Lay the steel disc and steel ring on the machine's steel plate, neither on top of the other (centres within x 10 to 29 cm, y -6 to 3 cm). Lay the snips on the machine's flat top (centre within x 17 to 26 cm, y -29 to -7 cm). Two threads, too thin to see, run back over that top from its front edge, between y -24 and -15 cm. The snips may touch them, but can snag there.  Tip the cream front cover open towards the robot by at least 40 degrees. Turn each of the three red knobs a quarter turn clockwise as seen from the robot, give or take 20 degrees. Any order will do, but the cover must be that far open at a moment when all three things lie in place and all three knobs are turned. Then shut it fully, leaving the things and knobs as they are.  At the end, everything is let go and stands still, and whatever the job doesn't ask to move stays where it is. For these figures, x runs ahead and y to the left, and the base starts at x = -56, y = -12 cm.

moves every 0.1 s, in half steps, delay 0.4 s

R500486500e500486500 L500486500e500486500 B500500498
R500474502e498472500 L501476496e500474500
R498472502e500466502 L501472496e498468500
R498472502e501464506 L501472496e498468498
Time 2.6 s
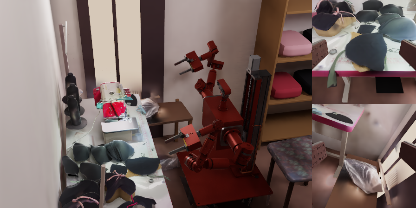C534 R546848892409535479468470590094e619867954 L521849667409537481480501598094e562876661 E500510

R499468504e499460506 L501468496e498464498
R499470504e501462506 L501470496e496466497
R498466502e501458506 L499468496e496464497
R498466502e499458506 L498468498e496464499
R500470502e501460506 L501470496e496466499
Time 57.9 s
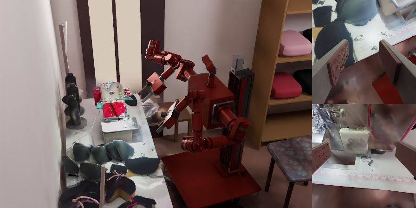C534 R481838776427564478471500596084e498796846 L509832687445582514524499597039e559827645 E488531

done
